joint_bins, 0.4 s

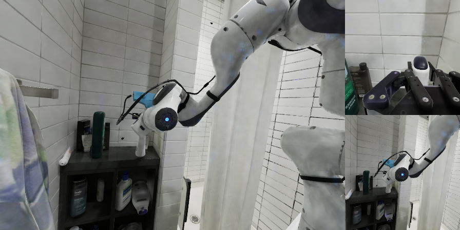R joints 84 11 -50 -126 -118 131 -34, 630 283 511, 98 -15 -8, -15 -99 0, 33. Camera -23 520 583, 84 -54 -7, -53 -84 10

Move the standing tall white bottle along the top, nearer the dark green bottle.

129 128 127 128 128 128 128 1
